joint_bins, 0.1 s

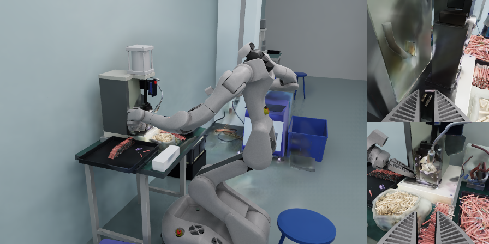R joints -136 -40 33 -157 47 -30 -4, 393 -208 162, 82 33 -47, 37 -93 1, 30. L joints 33 24 32 -69 -11 23 -53, 670 -13 74, 35 -77 -53, -91 -42 0, 20. Camera -316 1663 825, 35 -87 -34, -93 -38 0

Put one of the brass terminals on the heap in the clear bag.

128 128 128 128 128 128 128 65 128 127 128 130 128 126 128 42
